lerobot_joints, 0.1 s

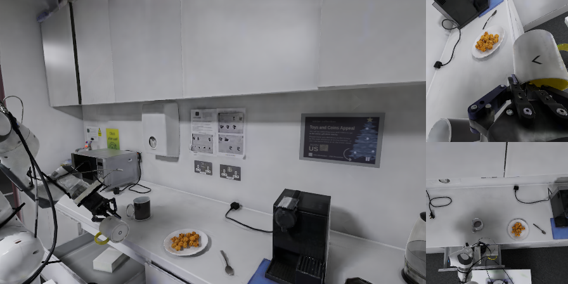R joints 3 -20 40 -153 -44 112 -10, 357 82 99, 34 -76 -55, -86 -1 -51, 10. Camera -102 -773 562, 80 58 -14, 58 -81 -1
{"j1.pos": 2.9, "j2.pos": -20.0, "j3.pos": 40.3, "j4.pos": -153.1, "j5.pos": -44.1, "j6.pos": 112.2, "j7.pos": -10.0, "grip.pos": 11}

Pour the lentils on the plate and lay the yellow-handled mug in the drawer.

{"j1.pos": 3.2, "j2.pos": -14.0, "j3.pos": 47.9, "j4.pos": -154.5, "j5.pos": -46.0, "j6.pos": 112.6, "j7.pos": 0.8, "grip.pos": 0}
